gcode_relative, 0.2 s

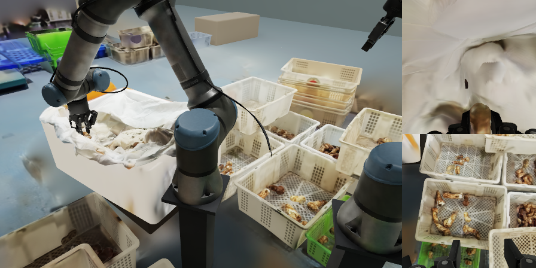R 499 -206 752, 13 33 -93, 93 -36 0, 50. L 186 796 387, 6 7 -100, 91 -41 2, 25. Camera -580 16 979, 81 28 -52, 33 -94 0

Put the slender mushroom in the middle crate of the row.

T1 G91 G1 X0.0 Y0.0 Z0.0 A0.0 B0.0 C0.0 S49.4
T2 G91 G1 X-0.9 Y-1.5 Z15.5 A0.0 B0.0 C0.0 S24.3
